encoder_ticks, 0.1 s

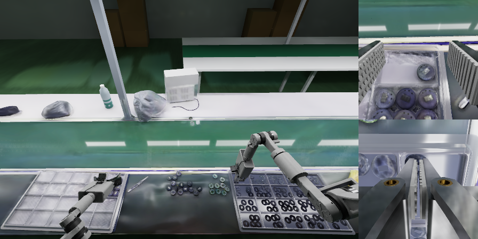R joints -68 92 92 -66 16 83 -78, 513 -297 30, 1 0 -100, 100 -1 1, 2. L joints 93 109 -76 -80 45 31 -54, 490 340 99, 79 -2 -61, -2 -100 0, 59. Torso joints 334. Base. Camera 59 1 875, 74 1 -68, 1 -100 0
1271,3100,3092,1293,2225,2998,1162,2,3102,3293,1188,1142,2555,2400,1429,59,334,0,0,2048

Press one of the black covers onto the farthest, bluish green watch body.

1275,3100,3092,1309,2225,2991,1158,5,3102,3293,1188,1142,2555,2400,1429,62,334,0,0,2048
